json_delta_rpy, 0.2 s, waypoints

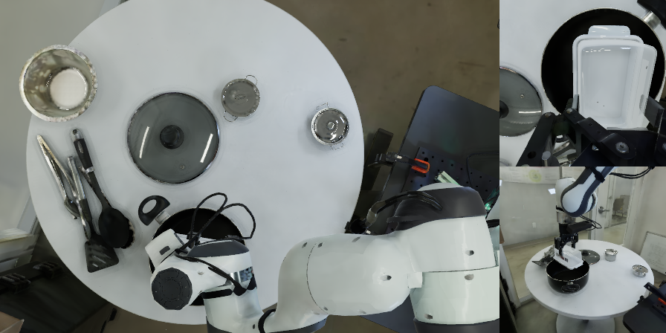R 555 292 197, 1 0 -100, -23 97 0, 79. Camera 486 94 1393, 3 -4 -100, -93 -38 -1

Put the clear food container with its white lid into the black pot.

{"arm": {"position": {"x": 2.6, "y": 4.0, "z": -2.7}, "rotation": {"roll": -0.1, "pitch": 0.7, "yaw": 0.2}, "grip": 0.44}}
